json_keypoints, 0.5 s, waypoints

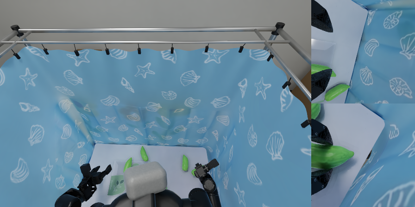R 301 -399 42, 30 -25 -92, -89 -42 -18, 50. L 337 318 202, 77 -16 -62, -1 -97 23, 79. Camera -47 -55 1313, 64 -2 -77, -6 -100 -3
{"right": {"points": [265.6, -369.0, 152.4, 332.5, -384.0, 47.8, 269.9, -413.1, 35.5]}, "left": {"points": [244.6, 336.7, 277.3, 335.8, 269.7, 213.7, 337.3, 366.0, 191.2]}}

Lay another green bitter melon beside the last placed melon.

{"right": {"points": [262.9, -366.2, 136.5, 317.1, -386.0, 29.0, 277.2, -404.8, 21.6]}, "left": {"points": [244.6, 336.3, 277.3, 335.9, 268.9, 213.9, 337.2, 366.5, 191.1]}}
